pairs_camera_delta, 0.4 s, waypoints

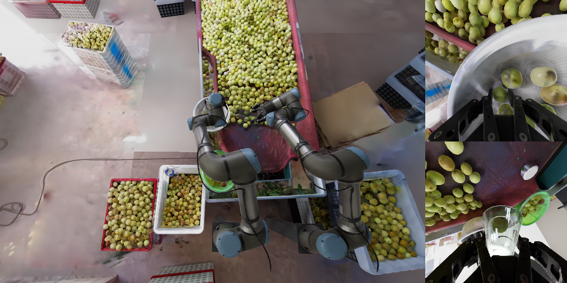R 245 -153 1295, -79 44 44, 15 82 -55, 62. L -25 -225 1420, -11 5 99, 48 88 1, 40. Camera 1432, 0 -28 -96

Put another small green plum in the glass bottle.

R: position x=+0 y=+0 z=+0 grip=-41 | L: position x=-1 y=+0 z=+1 rotation rx=-0.1 ry=+0.0 rz=+0.0 grip=-8
